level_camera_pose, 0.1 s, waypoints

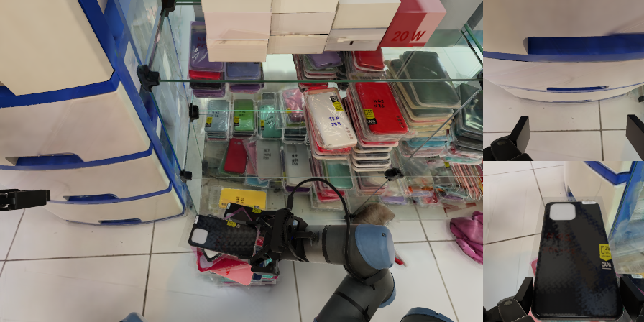R 8 682 164, -78 59 17, 22 0 98, 80. L -415 490 201, 0 88 47, 100 -2 4, 88. Camera 916, 0 87 50, 100 0 0
R502671291422559517522500598080 L396622300500588547600498504088

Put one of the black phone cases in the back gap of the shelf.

R504651288429559539548500588070
